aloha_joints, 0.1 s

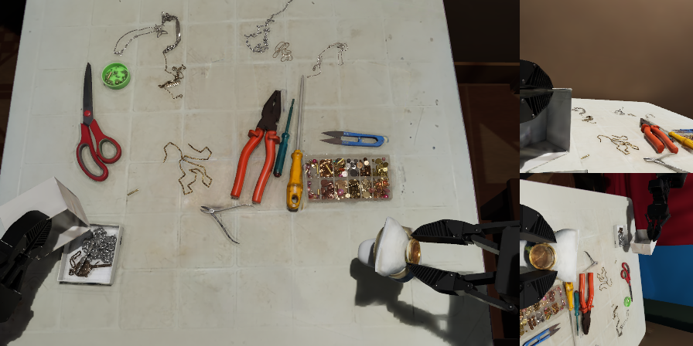R joints 46 -56 -28 -148 -34 25 49, 261 -141 192, 20 84 -50, 97 -23 1, 33. L joints 47 31 41 -105 -47 -52 9, 307 378 142, 88 -45 -10, -15 -6 -99, 2. Camera 155 12 877, 29 7 -95, 2 -100 -6
[0.822, 0.533, 0.711, -1.830, -0.829, -0.899, 0.160, 0.02, 0.805, -0.975, -0.494, -2.582, -0.590, 0.435, 0.860, 0.35]

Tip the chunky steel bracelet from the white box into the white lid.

[0.863, 0.689, 0.620, -1.836, -0.546, -0.919, -0.041, 0.00, 0.805, -0.975, -0.494, -2.582, -0.590, 0.435, 0.860, 0.00]
